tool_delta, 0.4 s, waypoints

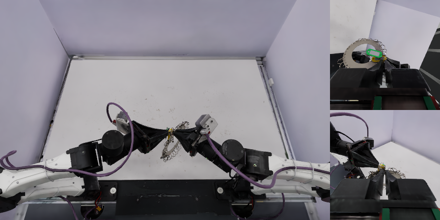R 43 643 302, -78 2 63, 63 4 77, 2. L -5 641 302, 75 21 63, 3 -96 29, 3. Camera 946, 0 86 52, 100 0 0

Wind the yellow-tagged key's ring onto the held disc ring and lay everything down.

R491495505497499503498 L513505505499511493497
